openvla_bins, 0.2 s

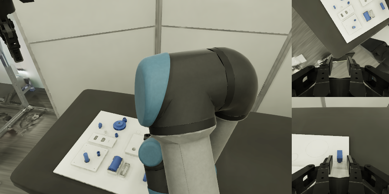R 71 175 873, 20 3 98, 97 15 -20, 30. L -365 -122 561, -1 81 59, 63 46 -62, 30. Camera 700, 0 -80 -60

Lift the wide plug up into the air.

128 128 128 128 128 128 89 128 128 128 128 128 128 89
